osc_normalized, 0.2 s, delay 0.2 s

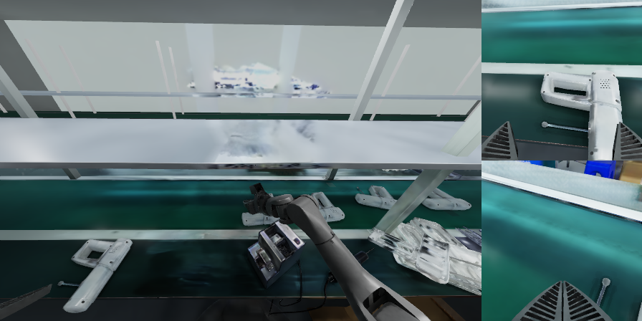R 580 -11 78, 66 36 -65, 47 -88 -1, 0. L 178 619 170, 69 15 -70, 12 -99 -10, 118. Base. Camera 44 25 665, 86 -1 -51, -1 -100 1

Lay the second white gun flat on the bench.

[0.014, -0.051, 0.016, -0.006, 0.002, -0.061, 0.32, 0.000, 0.000, 0.000, 0.000, 0.000, 0.000, -1.00, 0.000, 0.000, 0.000]
